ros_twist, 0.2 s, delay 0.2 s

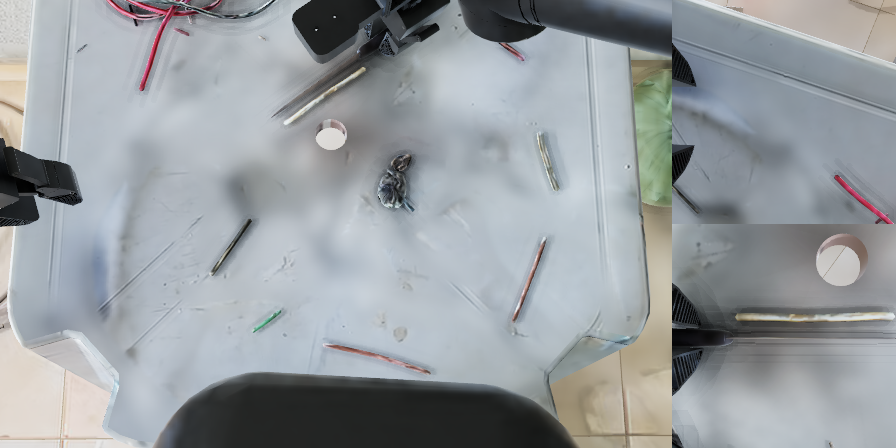R 528 -67 22, 7 6 -100, 80 59 9, 14. L 315 265 108, 10 -29 -95, 29 -91 31, 41. Camera 138 10 851, 20 -2 -98, -1 -100 2

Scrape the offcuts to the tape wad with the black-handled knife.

right_twist: {linear: {x: 0.007, y: 0.000, z: 0.018}, angular: {x: 0.00, y: -0.01, z: -0.01}}
right_gripper: {position: 0.000}
left_twist: {linear: {x: 0.000, y: 0.000, z: 0.000}, angular: {x: 0.00, y: 0.00, z: 0.00}}
left_gripper: {position: 0.043}
